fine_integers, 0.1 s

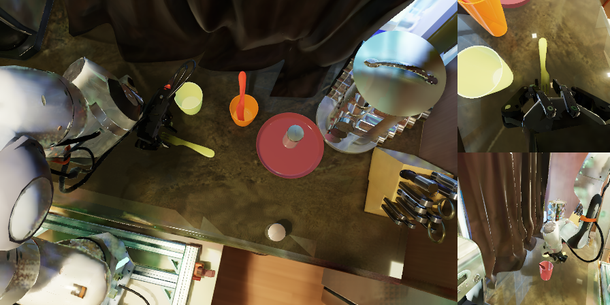R 356 -97 13, -8 -46 -88, -98 18 0, 41. Camera 146 -314 1024, 20 4 -98, 22 -98 0
35567,-9720,1316,17544,-21001,4348,4143

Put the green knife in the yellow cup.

35457,-9653,1141,17556,-20980,4314,4084
